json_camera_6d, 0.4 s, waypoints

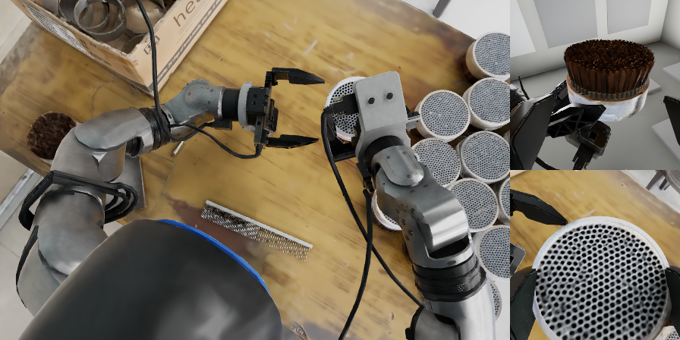R 138 -86 574, -13 -63 76, 97 -26 -4, 76. L 84 -86 600, 98 10 -20, 12 -98 13, 82. Camera 700, 0 -21 -98
{"right": {"position": [0.138, -0.086, 0.574], "rotation": [-0.223, -0.730, -0.646, 0.965, -0.257, -0.043], "gripper": 0.076}, "left": {"position": [0.084, -0.086, 0.600], "rotation": [0.179, 0.150, 0.972, 0.124, -0.984, 0.129], "gripper": 0.082}}

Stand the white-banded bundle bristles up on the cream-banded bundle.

{"right": {"position": [0.138, -0.086, 0.575], "rotation": [-0.223, -0.730, -0.646, 0.965, -0.257, -0.043], "gripper": 0.035}, "left": {"position": [0.134, -0.081, 0.594], "rotation": [0.165, 0.157, 0.974, 0.126, -0.982, 0.137], "gripper": 0.082}}
